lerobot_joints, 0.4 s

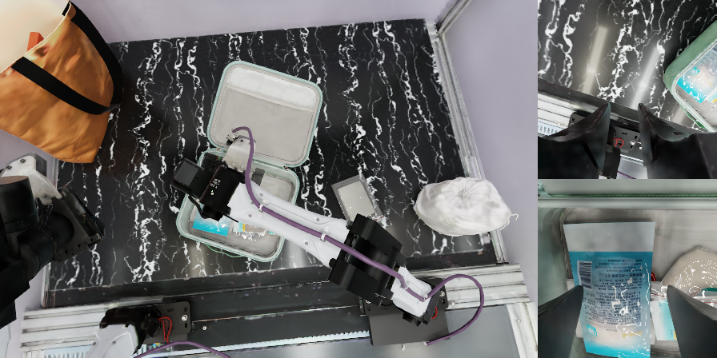R joints 57 133 111 -56 23 78, 295 95 53, 45 -4 -89, -36 -92 -14, 86. L joints -3 63 77 -77 -11 -21, 208 319 250, 45 17 -87, 36 -93 0, 30. Camera 146 3 768, 22 -2 -97, -9 -100 0
{"right_j1.pos": 57.4, "right_j2.pos": 132.6, "right_j3.pos": 111.0, "right_j4.pos": -55.7, "right_j5.pos": 23.3, "right_j6.pos": 77.8, "right_grip.pos": 99, "left_j1.pos": -3.0, "left_j2.pos": 63.1, "left_j3.pos": 76.6, "left_j4.pos": -76.5, "left_j5.pos": -10.8, "left_j6.pos": -20.6, "left_grip.pos": 34}

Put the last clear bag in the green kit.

{"right_j1.pos": 57.4, "right_j2.pos": 132.0, "right_j3.pos": 120.5, "right_j4.pos": -66.0, "right_j5.pos": 23.1, "right_j6.pos": 77.7, "right_grip.pos": 100, "left_j1.pos": -3.0, "left_j2.pos": 63.1, "left_j3.pos": 76.6, "left_j4.pos": -76.5, "left_j5.pos": -10.8, "left_j6.pos": -20.6, "left_grip.pos": 34}
